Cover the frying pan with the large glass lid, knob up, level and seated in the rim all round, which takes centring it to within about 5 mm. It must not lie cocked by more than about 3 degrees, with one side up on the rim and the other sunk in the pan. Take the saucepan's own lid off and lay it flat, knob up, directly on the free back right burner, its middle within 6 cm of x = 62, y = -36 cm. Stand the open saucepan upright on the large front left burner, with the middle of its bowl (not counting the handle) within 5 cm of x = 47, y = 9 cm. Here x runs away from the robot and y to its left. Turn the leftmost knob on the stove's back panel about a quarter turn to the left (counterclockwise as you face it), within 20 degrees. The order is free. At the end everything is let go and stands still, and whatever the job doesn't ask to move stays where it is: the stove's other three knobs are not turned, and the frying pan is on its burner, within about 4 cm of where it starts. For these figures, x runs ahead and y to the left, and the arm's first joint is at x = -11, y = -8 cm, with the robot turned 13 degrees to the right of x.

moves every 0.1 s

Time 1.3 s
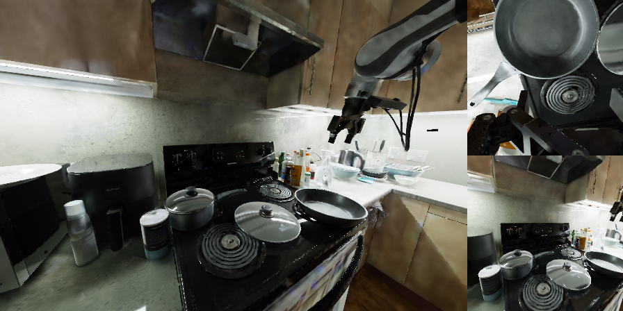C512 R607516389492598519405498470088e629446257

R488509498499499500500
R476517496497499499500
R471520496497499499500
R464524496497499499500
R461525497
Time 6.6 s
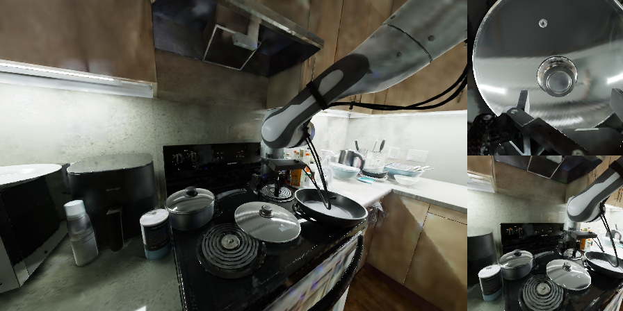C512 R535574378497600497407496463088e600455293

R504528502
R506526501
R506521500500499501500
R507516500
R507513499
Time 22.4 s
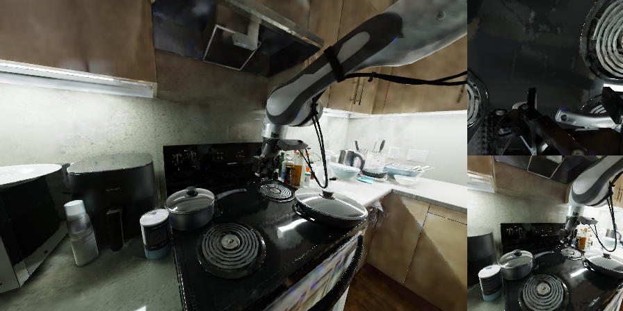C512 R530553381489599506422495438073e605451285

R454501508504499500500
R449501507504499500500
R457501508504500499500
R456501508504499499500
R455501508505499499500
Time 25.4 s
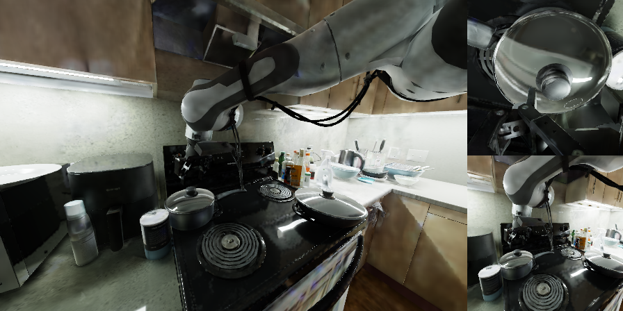C512 R461553373480597513436497423073e573473299

R492503506503502498500
R493503507503503498500
R494503507503503498500
R494503507503503498500
R494503505502502499500
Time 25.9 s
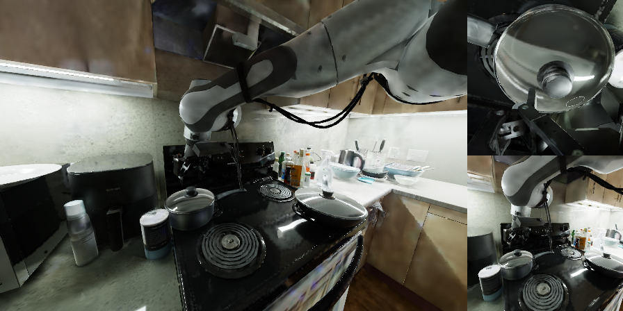C512 R460553374482597515435499424073e572475300

R495503503
R497501502
hold
R501498500
R502498499
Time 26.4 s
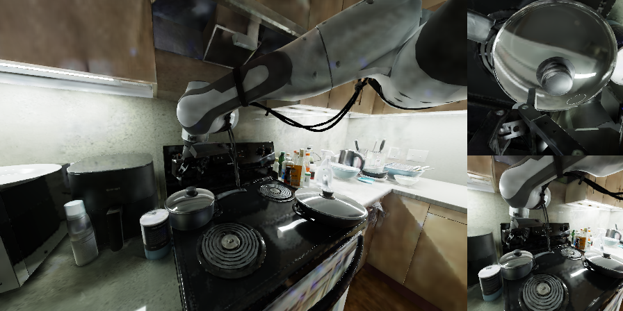C512 R459554375482597516434500425073e571477300

R502499499
R502499498
R502499498
R502499499
R502499498
R502499498
R502499498
R501510504
R500521509
R499531511
R497538513
R495534513
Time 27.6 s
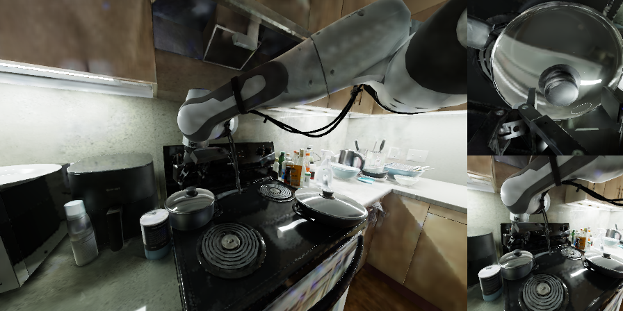C512 R459560376483598515434500425073e570478301

R494528512
R495517510
R495508509
R496503508
R496502508
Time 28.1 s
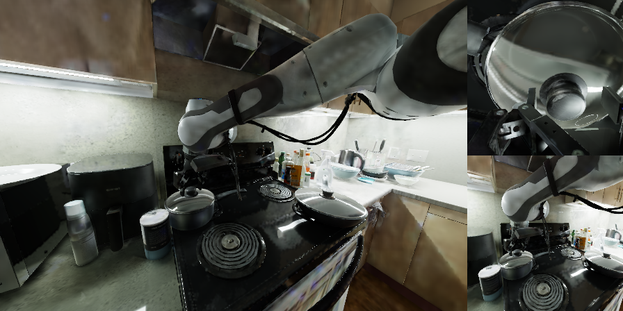C512 R459566377483598514434500425073e569481303

R496502508
R496502508
R497502507502500501460
R497503506501500501460
R497503503501500500460
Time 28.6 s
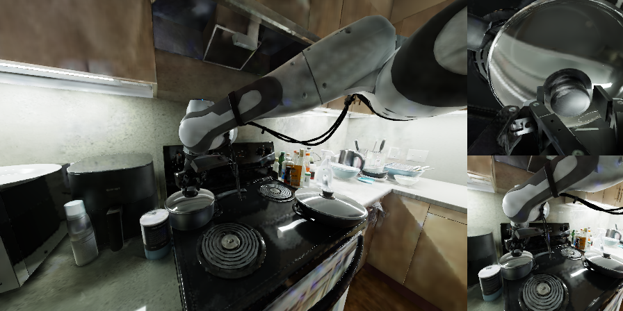C512 R458566379482597516434500425049e569481303

R498502502500500500460
R498501501500500500460
R499501500500500500460
R499501499500500500460
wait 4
R500492499
R500483499
R500471499
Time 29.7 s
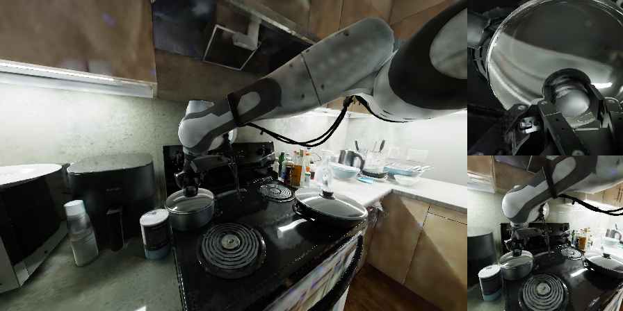C512 R458565379482597516434500425043e568482303

R501459499
R501462500
R502470499
R504479497
R505484496
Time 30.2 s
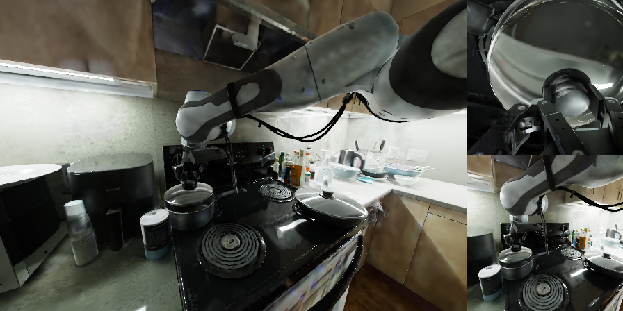C512 R456559380482597517433500425043e568482303

R506486496
R505486496
R505488497
R504492497
R503498497
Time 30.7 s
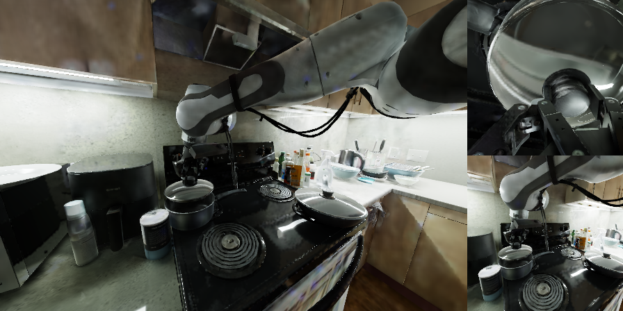C512 R457555379482597517433501425043e569480302

R502502498
R502505498
R501504498
R500502499
hold
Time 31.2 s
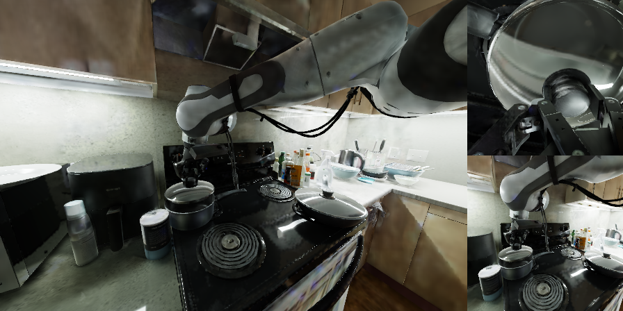C512 R458556379483597516434500425043e569480302

hold
R499498501
hold
hold
hold
